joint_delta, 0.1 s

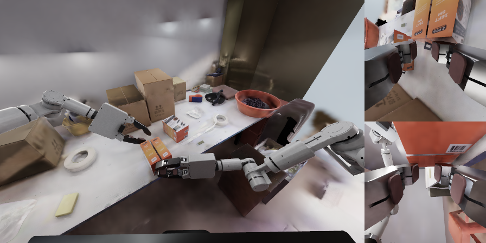R joints -25 66 135 90 57 46 -91, 394 133 69, -2 100 -7, -5 -7 -100, 45. L joints -7 39 16 -69 35 -66 -39, 582 223 107, 11 -73 -67, -51 54 -67, 45. Torso joints 121. Base. Camera 56 2 639, 79 1 -62, -1 -100 -2

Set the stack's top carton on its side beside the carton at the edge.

R495502499492498505501499 L505500500499500505502499 B500500500
